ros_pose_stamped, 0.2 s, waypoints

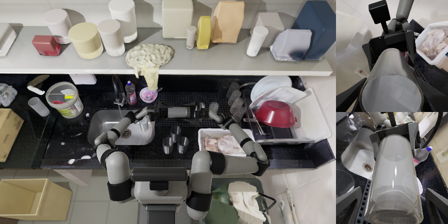R 443 -123 228, 17 96 -23, 80 0 60, 82. L 441 -40 230, -14 -98 10, -61 1 -79, 62. Camera -172 -30 1235, 52 1 -85, 1 -100 0
right_pose: {position: {x: 0.4427, y: -0.1231, z: 0.2275}, orientation: {x: -0.405, y: -0.671, z: -0.579, w: 0.223}}
right_gripper: {position: 0.0824}
left_pose: {position: {x: 0.4411, y: -0.0399, z: 0.2301}, orientation: {x: 0.171, y: -0.648, z: 0.684, w: 0.288}}
left_gripper: {position: 0.0621}

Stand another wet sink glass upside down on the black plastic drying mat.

right_pose: {position: {x: 0.4427, y: -0.1229, z: 0.2275}, orientation: {x: -0.405, y: -0.672, z: -0.579, w: 0.223}}
right_gripper: {position: 0.0425}
left_pose: {position: {x: 0.4411, y: -0.0399, z: 0.2300}, orientation: {x: 0.171, y: -0.648, z: 0.684, w: 0.288}}
left_gripper: {position: 0.0218}
